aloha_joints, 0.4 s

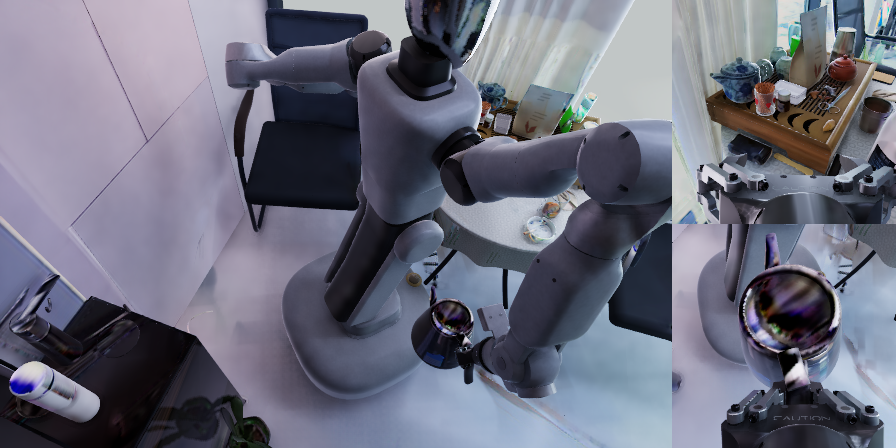R joints -48 -49 -84 123 -7 36 8, -84 -416 159, 9 33 -94, 97 -25 1, 22. L joints 133 -52 -69 -137 -46 16 10, 306 310 179, 80 -25 -55, -28 -96 2, 101. Camera -483 -580 1111, 26 52 -81, 90 -44 0
[2.316, -0.910, -1.209, -2.391, -0.809, 0.274, 0.170, 1.00, -0.837, -0.848, -1.463, 2.147, -0.124, 0.620, 0.145, 0.22]

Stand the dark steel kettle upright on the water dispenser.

[2.316, -0.910, -1.209, -2.391, -0.809, 0.274, 0.170, 1.00, -0.794, -0.847, -1.675, 2.106, -0.393, 0.585, 0.326, 0.00]
